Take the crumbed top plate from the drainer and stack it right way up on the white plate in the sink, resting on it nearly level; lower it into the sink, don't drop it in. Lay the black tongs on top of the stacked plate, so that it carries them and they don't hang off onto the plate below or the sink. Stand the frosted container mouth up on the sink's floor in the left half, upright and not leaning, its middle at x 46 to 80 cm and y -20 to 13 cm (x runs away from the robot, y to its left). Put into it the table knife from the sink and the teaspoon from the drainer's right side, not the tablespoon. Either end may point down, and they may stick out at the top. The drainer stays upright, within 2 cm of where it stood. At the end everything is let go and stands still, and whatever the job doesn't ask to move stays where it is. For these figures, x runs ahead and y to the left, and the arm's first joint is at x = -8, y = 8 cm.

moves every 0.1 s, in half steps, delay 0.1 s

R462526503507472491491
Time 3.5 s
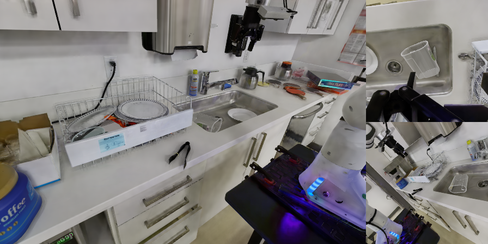C531 R564532451495599515413503451088e638461345

R426550509514444481491
R395574512520422472485
R379592513521412466493
R375598518523406466485
R377594521523404466492
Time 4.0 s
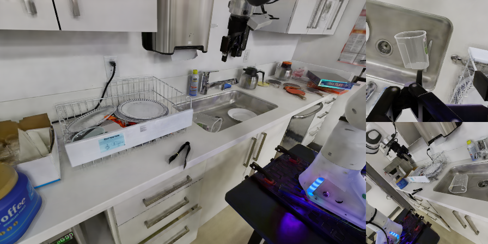C531 R549541452500597524437519424071e633461351

R380588523523404466485
R378584523523404466492
R376582524523404466484
R372582524523404466489
R372584524521404466484
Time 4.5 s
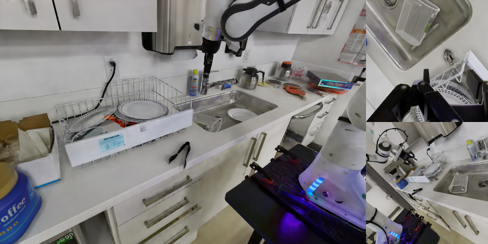C531 R527558454502592539496539408051e619462364

R370584524521406466491
R372588526521410466487
R374590528521412468494
R382598529519418470492
R387604533518424472500
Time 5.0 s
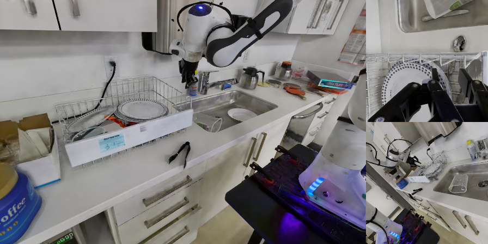C531 R505574457494586551554546429033e604468377

R395610536516430476500
R399614539516434478500
R405618541514438479500
R408620543514440479500
R431586534511458485500
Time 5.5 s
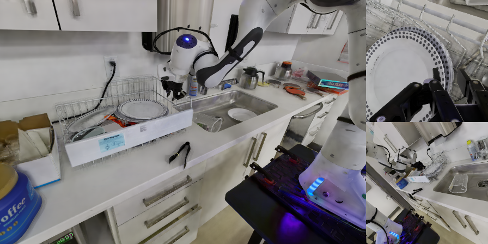C531 R488594461484583554584540464030e590480389

R452550525507474493500
R471518517506488497500
R485496511506492499500
R493490507504496500500
R498492504
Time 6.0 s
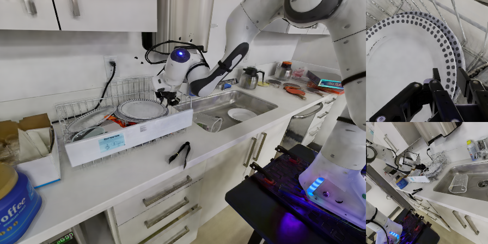C531 R481604465480582554590537476030e584488395

R502496502
hold
hold
hold
R504500498
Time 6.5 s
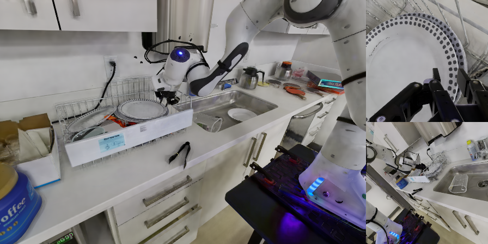C531 R480603465480581555590537478030e583488395

R504500498
R504500498
R504500498
R504500498
R504500498
R504498498
R502498498
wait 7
R498524502
R497548506
R495568511
R489582513
R483576512
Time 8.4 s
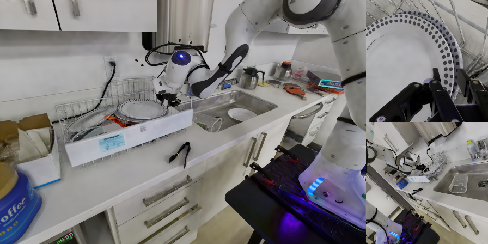C531 R482607465481581555591536478030e583489395

R477564514
R473552513
R473546513
R475534512
R477524512
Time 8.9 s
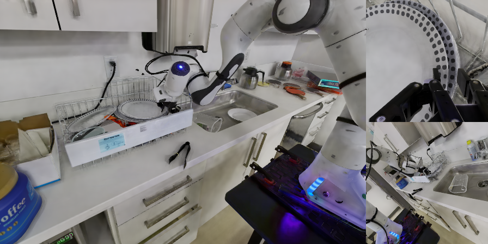C531 R482617465481582554591536478030e579494397

R479516512
R479512512
R481512510
R483512510
R485514507502500504470
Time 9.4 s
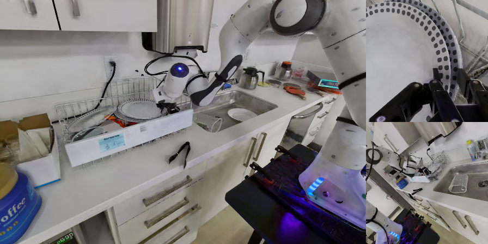C531 R481618466481582554591536478030e578496397

R488512505500500502470
R492508503500500502472
R498508502500500500481
R502508500500500498481
R502508500500500498481
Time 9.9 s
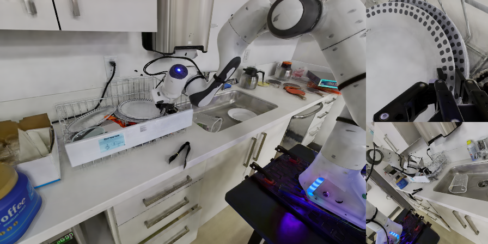C531 R479618467479581555590538478019e577497398

R502508500
R504508500
R504508500
R504508500
R504508500
R504508500
R504508500
R504508500
R504508500
R504508500
R504508500
R504508500
R510502497
R518498494
R523494492
R529488489
R529472489500500500490
R529456489500502502490
R527434487503504506490
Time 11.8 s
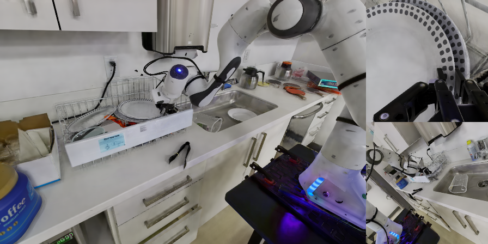C531 R479618467478580555589539478019e577497397

R525416488503504508490
R526390481508508517483
R526370476510510525485
R527352469513514533486
R531342465513516537489
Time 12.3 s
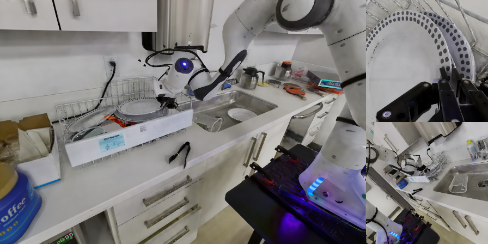C531 R478606466472576559584549477010e581490394

R535338461514518539491
R539340460514518541493
R541342460514518541495
R543344462514518541500
R540376472513516529500
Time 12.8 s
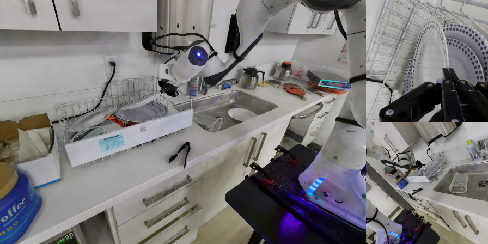C531 R478583461459563566567570475004e588479385

R535404483510512519500
R531436489509510509496
R530454495506508503496
R526462498506506501496
R522460498506506503496
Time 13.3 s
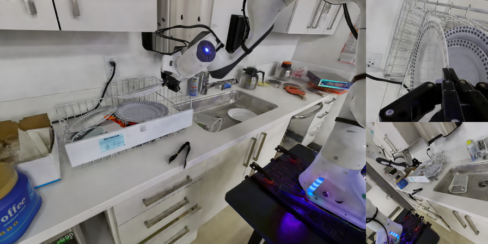C531 R480575459457557570559576474004e594474380

R518458496506504503496
R514462495504502504496
R508472495
R504486498
hold
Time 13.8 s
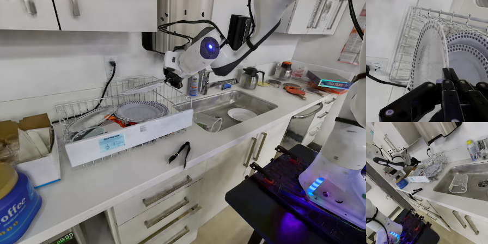C531 R483569459457555572557578475004e597471378

R496506500
R492508503
R492508503
R492506505
R492506505
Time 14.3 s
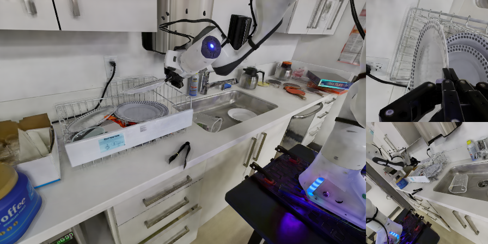C531 R483569458457555572558578475004e598471378

R492506505
R492504505
R492500505
R494498505
R496498502
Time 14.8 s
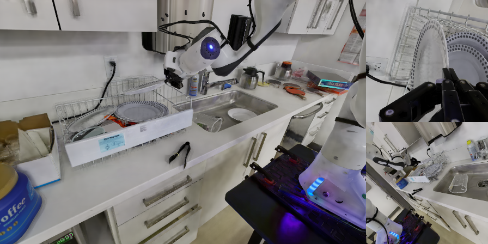C531 R483570458457555572558578475004e597471378

hold
hold
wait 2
R541474482502524500496
R579446467504546502496
R621430457506566501496
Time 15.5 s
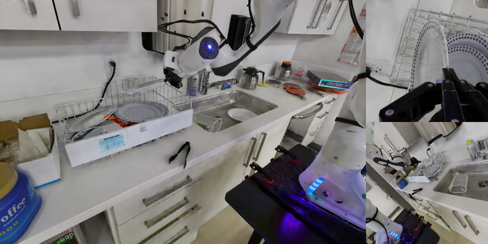C531 R483569459460554574555579472004e597471377

R652422446506574499496
R678442466504576496496
R692468490501576494496
R699500522497578494496
R699524544496578496496
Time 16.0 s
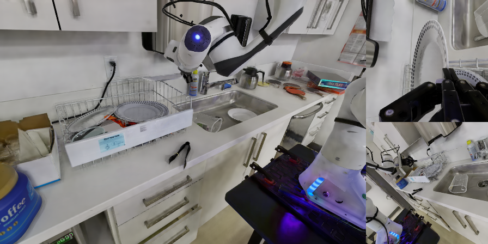C531 R506558456498550586536581454004e605466369

R692540555494578497496
R684548561494576499496
R671562571494570499496
R655572574494564499496
R636588584492556499496
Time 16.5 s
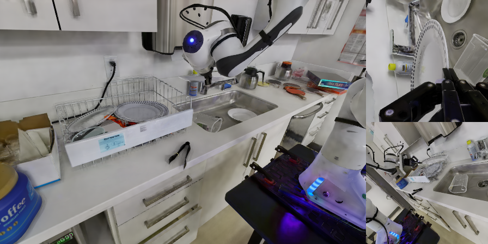C531 R540564468537552577510580441004e605466372

R623598591492552499496
R611610598492546497496
R604618603492542499496
R596624606490538499496
R592628608490538501496
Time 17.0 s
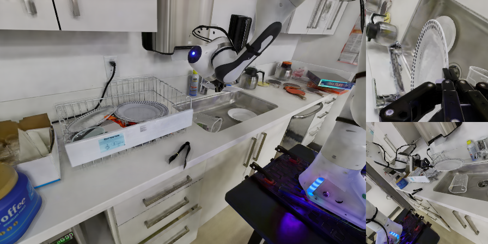C531 R564582486559554561492578438004e598473384

R592622610492536501496
R593618612492534501496
R593608612494528501496
R595598612494524501496
R597584612494518501496
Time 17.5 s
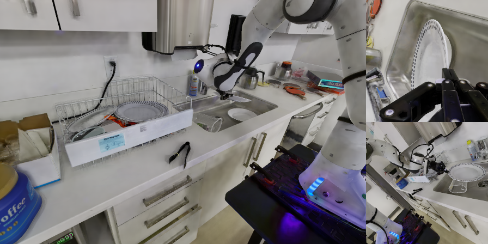C531 R583602506569556545478576439004e592487402

R601574611494512499496
R603564611494508499496
R605560611494504499496
R605556611494504497496
R605556611494502497496
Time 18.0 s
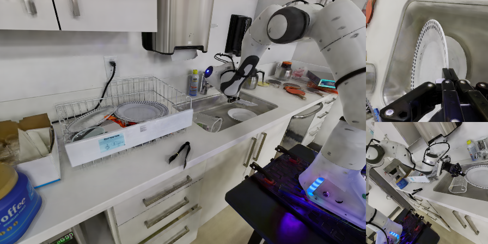C531 R603615526572557539472576441004e594501416

R594558604496502496496
R585562595
R552570565
R526574540494498497496
R502578518494496497496
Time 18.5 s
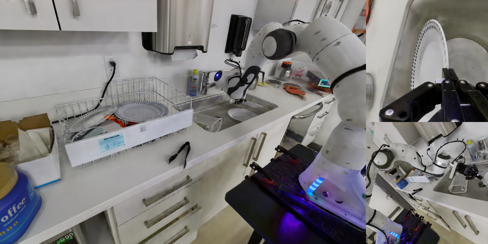C531 R621625542573557537470576442004e600515426

R491576507494496497496
R486576495496496498496
R487576487
R484576481
R484576477
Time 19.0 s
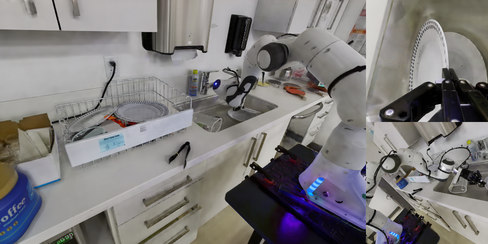C531 R620639542573558537471575440003e599526429

R486578475
R488582475
R492582479
R492584479496498496496
R492586481496498498496
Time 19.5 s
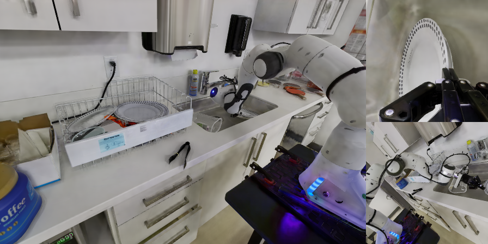C531 R617650539573557537470576442004e597533430

R494586480494498499496
R498570482494498499496
R501552486494498499495
R503536488494498499495
R503526488
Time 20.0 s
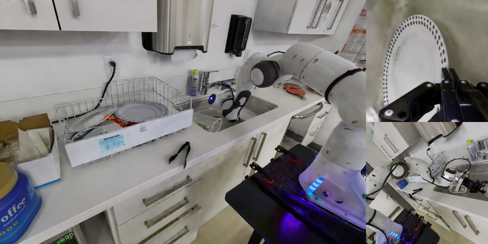C531 R616659538573557538471576441005e596541430

R503522488
R505520487
R505518487
R503516488
R503514490
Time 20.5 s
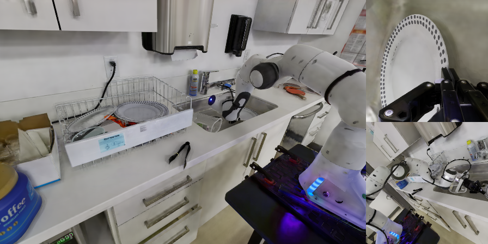C531 R616660538573556538472576441006e596542430

R501508494
R500502496
hold
hold
R498500498500500502520
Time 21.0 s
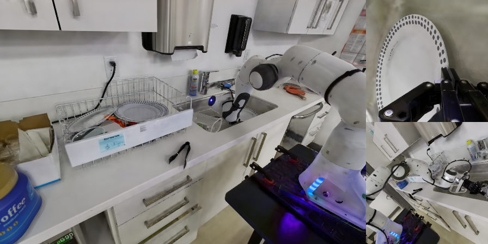C531 R617662537574557537472575440006e596543430

R498500498500500502520
R498500498500500500519
R502494502500500498510
R500492504
R500492504
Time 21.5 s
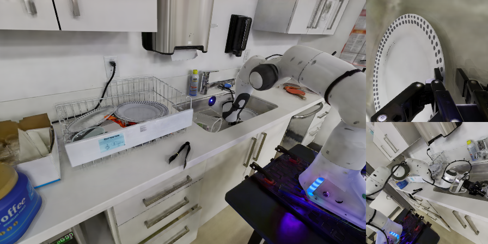C531 R616663536573558536472574439026e596543430

R500492504
R500492504
R500492504
R502492502
R502494502
R502496500
R485484491
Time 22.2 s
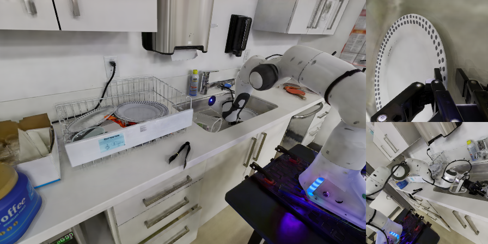C531 R616662537573557536472574439026e595543429

R468474485
R458444478
R455420472
R463384469
R473360466
